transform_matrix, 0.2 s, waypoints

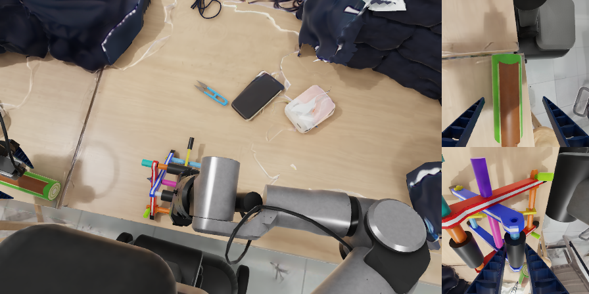R 209 2 136, -3 36 -93, -100 -5 1, 27. L 147 422 78, -27 -33 -90, -96 6 27, 87. Camera 189 -120 911, 21 6 -98, 26 -97 0
right matrix: 0.044 -0.999 -0.027 0.209 -0.931 -0.051 0.363 0.002 -0.364 0.010 -0.932 0.136; gripper: 0.027
left matrix: 0.035 -0.962 -0.269 0.147 -0.942 0.058 -0.329 0.422 0.333 0.265 -0.905 0.078; gripper: 0.087

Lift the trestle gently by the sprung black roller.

right matrix: 0.047 -0.999 -0.020 0.214 -0.928 -0.051 0.369 0.003 -0.369 0.001 -0.929 0.147; gripper: 0.000
left matrix: 0.034 -0.962 -0.270 0.147 -0.942 0.059 -0.329 0.422 0.333 0.266 -0.905 0.078; gripper: 0.088
